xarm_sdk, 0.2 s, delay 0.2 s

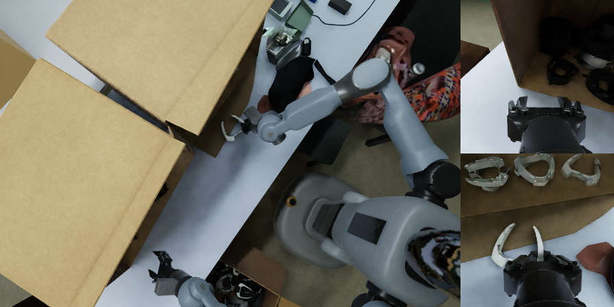R 591 -209 10, 39 -11 -91, -32 -95 -3, 14. L 653 463 147, 65 17 -74, 25 -97 -1, 69. Camera 509 59 1258, 6 -9 -99, -89 -45 -1
right.set_servo_cartesian([591.2, -208.9, 9.8, -178.4, -23.8, -19.4])
right.set_gripper_position(116)
left.set_servo_cartesian([653.2, 463.0, 146.9, -179.6, -41.9, 14.3])
left.set_gripper_position(570)

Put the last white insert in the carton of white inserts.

right.set_servo_cartesian([592.2, -209.7, 33.0, -178.4, -23.7, -19.4])
right.set_gripper_position(0)
left.set_servo_cartesian([653.2, 463.2, 146.6, -179.6, -41.8, 14.3])
left.set_gripper_position(579)
